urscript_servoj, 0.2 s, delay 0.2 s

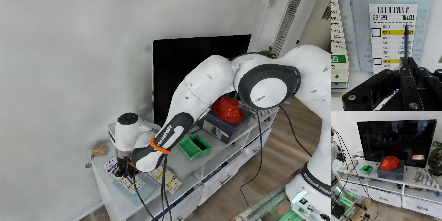R joints 51 56 0 -88 -9 153 34, 560 -449 70, 8 -12 -99, 90 43 2, 7. Camera 644 51 731, -42 -74 -53, -89 46 5
servoj([0.8940, 0.9807, -0.0040, -1.5320, -0.1580, 2.6758, 0.5968])
rq_move(234)

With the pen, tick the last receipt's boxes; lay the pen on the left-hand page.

servoj([1.0989, 0.8695, -0.2824, -1.8631, -0.2634, 3.0907, 0.7957])
rq_move(255)
